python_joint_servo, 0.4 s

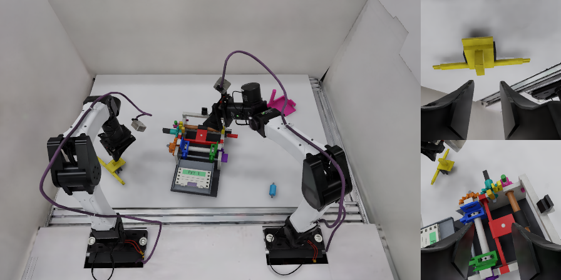R joints 24 96 72 -4 -42 -5, 372 -16 217, 33 88 -34, 88 -41 -22, 47. L joints 2 106 84 -73 0 47, 296 345 94, -9 0 -100, -70 -71 6, 35. Camera -170 -14 946, 53 -1 -85, -1 -100 0
right.servo_j([0.411, 1.667, 1.263, -0.075, -0.734, -0.092])
right.gripper.move(0.047)
left.servo_j([0.030, 1.852, 1.462, -1.267, -0.004, 0.819])
left.gripper.move(0.035)

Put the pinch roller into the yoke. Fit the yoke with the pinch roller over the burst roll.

right.servo_j([0.381, 1.499, 1.156, -0.346, -0.515, 0.068])
right.gripper.move(0.048)
left.servo_j([0.030, 1.833, 1.439, -1.226, -0.036, 0.802])
left.gripper.move(0.036)
